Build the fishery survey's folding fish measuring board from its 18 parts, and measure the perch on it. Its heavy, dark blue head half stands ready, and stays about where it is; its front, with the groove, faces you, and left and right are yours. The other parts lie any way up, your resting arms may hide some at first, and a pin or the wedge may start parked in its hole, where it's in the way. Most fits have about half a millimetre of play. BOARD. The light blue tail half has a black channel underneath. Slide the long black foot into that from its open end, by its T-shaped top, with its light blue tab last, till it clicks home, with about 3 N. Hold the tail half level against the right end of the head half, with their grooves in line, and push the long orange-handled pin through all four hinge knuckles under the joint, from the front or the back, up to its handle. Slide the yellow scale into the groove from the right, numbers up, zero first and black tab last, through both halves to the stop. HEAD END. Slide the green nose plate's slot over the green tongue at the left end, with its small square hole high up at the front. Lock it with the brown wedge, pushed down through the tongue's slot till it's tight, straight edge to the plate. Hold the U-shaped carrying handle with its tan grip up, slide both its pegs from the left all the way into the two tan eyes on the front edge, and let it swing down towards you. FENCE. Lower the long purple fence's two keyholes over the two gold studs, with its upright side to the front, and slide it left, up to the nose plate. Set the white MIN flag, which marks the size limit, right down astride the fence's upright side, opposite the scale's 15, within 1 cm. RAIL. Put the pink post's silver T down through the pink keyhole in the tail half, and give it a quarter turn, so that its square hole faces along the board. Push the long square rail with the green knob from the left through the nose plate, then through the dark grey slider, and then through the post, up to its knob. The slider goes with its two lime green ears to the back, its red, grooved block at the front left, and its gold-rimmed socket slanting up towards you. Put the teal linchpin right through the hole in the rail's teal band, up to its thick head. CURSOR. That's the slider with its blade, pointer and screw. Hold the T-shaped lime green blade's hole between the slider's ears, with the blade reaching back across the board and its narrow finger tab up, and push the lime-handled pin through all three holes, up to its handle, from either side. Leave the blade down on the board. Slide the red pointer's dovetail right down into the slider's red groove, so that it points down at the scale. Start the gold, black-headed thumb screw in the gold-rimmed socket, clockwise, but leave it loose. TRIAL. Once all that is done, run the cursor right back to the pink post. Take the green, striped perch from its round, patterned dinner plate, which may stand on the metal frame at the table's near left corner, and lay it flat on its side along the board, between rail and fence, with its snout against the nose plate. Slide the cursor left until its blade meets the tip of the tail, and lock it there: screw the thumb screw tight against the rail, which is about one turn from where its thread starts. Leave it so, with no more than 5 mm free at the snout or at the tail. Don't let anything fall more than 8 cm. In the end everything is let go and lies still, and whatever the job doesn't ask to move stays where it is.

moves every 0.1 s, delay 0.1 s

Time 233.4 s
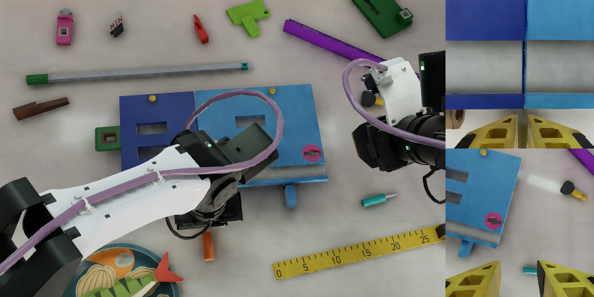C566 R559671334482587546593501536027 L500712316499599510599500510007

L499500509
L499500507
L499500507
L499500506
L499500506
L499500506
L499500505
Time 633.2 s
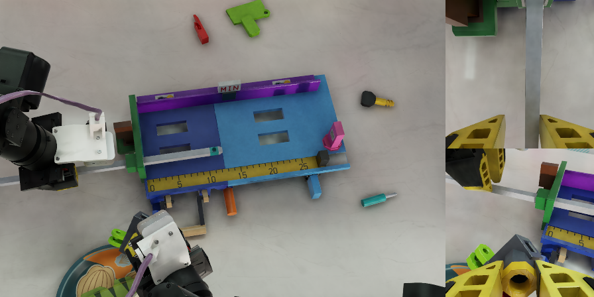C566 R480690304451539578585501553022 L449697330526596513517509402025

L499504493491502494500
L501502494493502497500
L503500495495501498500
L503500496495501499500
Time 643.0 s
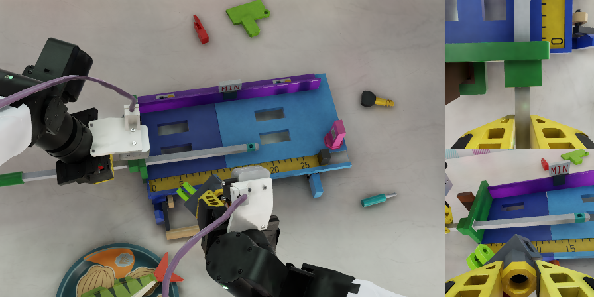C566 R507681316470545584595523522022 L463698331533594504516499401010

R530511508492508504490 L498500500
R532513509491508504490 L498500500
R537513511490510505490 L498500500
R541512514490513507490 L498500500
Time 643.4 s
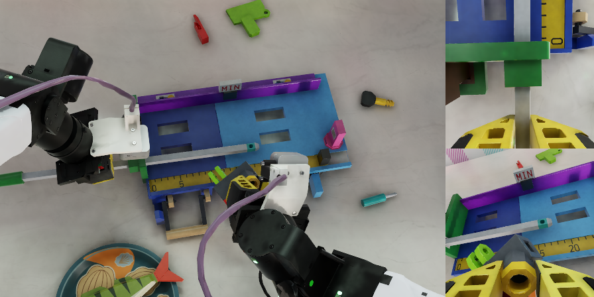C566 R518681321477547585595530510022 L463698331533594504516499401010

R538513513489514509490 L498500500
R528515507490510507490
R526517506490512508490
R524517506489513509490
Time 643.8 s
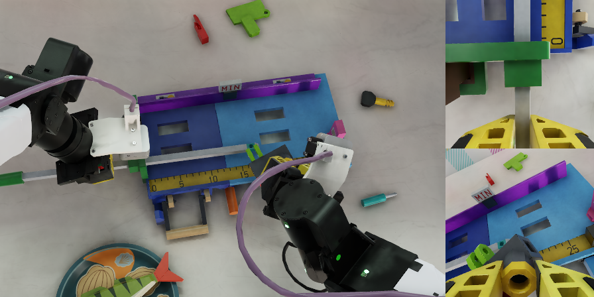C566 R530682327486551585592538493022 L463698331533594504516499401010

R525518508489518511490
R522518508489520512490
R511519509490518512490
R505519513491517511490
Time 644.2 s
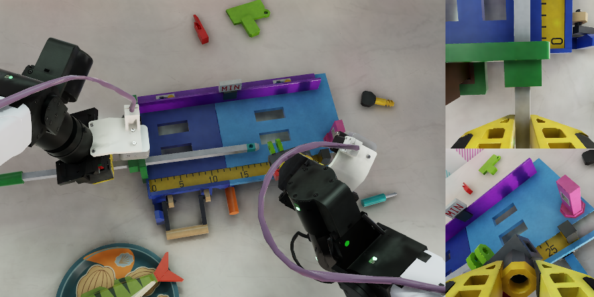C566 R537685330494557582585546474022 L463698331533594504516499401010

R501516516494512507490
R500514516496507504490
R499510515498504502490
R497506515500502503490
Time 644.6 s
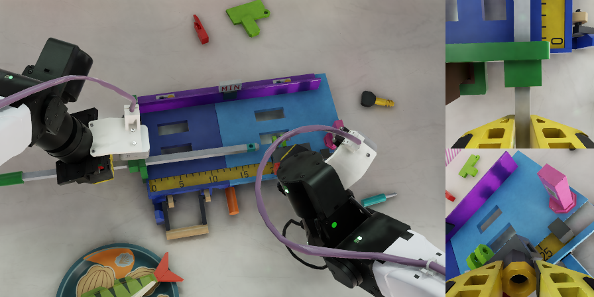C566 R539691333501562579579547462022 L463698331533594504515499401010

R494502515501501503490
R493499516501500503490
R492499516501500503490
R493500516501500503490
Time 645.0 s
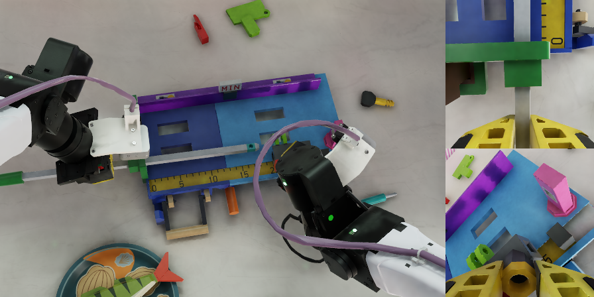C566 R539693335502562578578548460022 L463698331533594504515499401010

R493500515
R494501512
R494499510
R495499508
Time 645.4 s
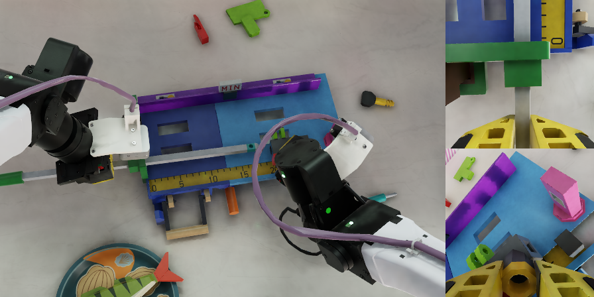C566 R538693337502562578578549460022 L463698331533594504515499401010

R495499508
R495499508
R495499508
R496499506
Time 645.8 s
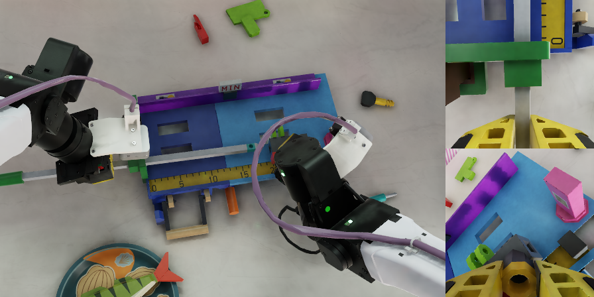C566 R538693338501562578577549460022 L463698331533594504515499401010

R498500503
hold
hold
hold
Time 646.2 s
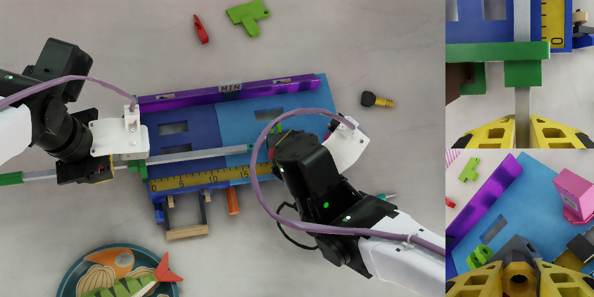C566 R537693339500562579577550461022 L463698331533594504515499401010

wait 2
R496500499
R491500498500499500490
R489500497
R490500496
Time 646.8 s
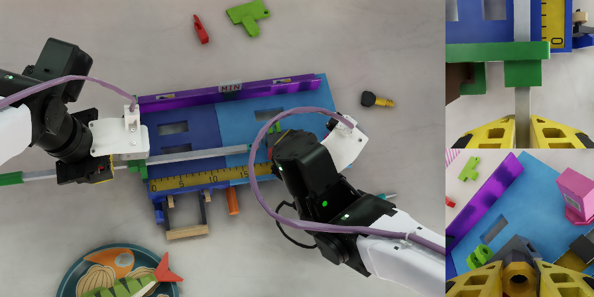C566 R536693340500562579577550461022 L463698331533594504515499401010

R489500495
R490500495
R491501496
R492501495
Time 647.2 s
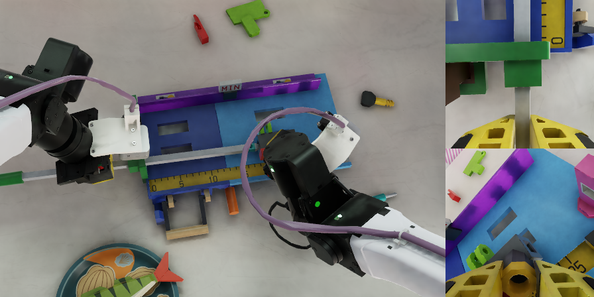C566 R533693339498562579578550463022 L463698331533594504515499401010

R491500495
R488500495
R487500494
R484500494
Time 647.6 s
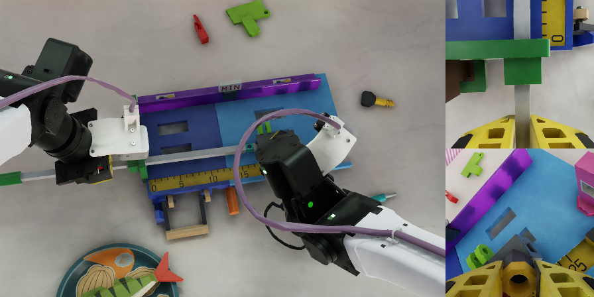C566 R533693339501562579578548461022 L463698331532595505516500401010

R485499494
R486499495500499503490
R486499495500498504490
R486499495500498504490
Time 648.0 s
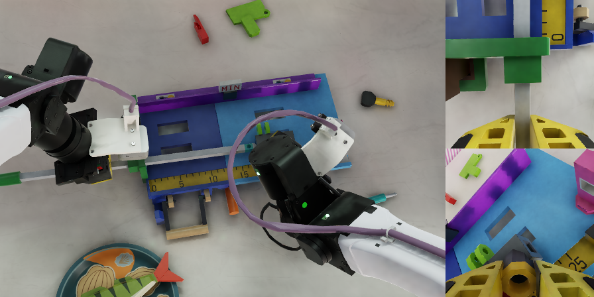C566 R532693339503561579578547460022 L463697331532595505516499401010

R486499495500498504490
R486499495500498504490
R487498496500498504490
R495499499
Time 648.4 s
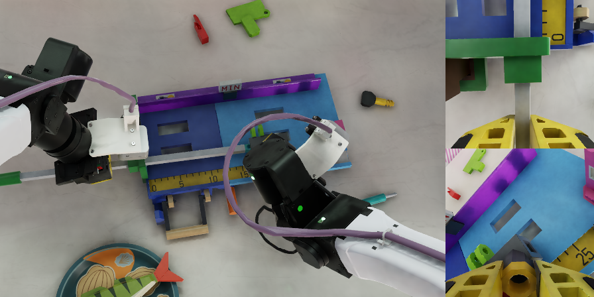C566 R529693338500561579578549461022 L463697331532595505516500401010

R502500501
R504500501
R504500501
R504500501
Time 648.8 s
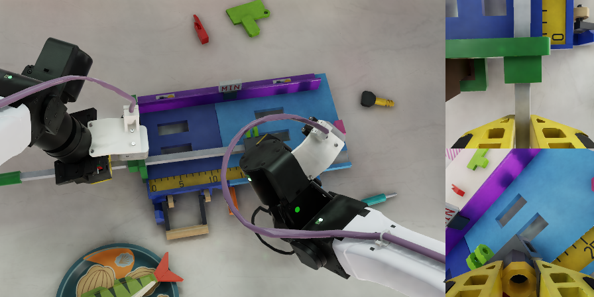C566 R528693338499562579577551462022 L463697331532595505515500401010

R504500501
R503500501
R503500500
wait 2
R496500499
R491500499
R487500499
R483499498
R482499497
R482499496500502498490
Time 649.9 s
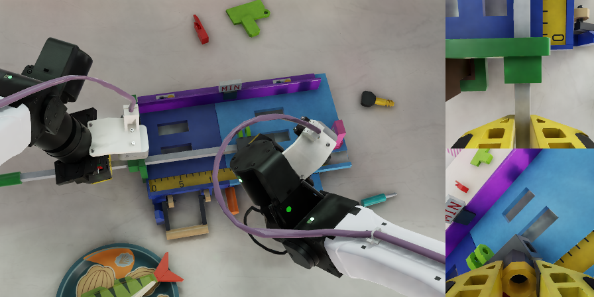C566 R524693338498562579577551462022 L463697331532595505516500401010

R482500496500502498490
R482500496
R488500497
R489500497
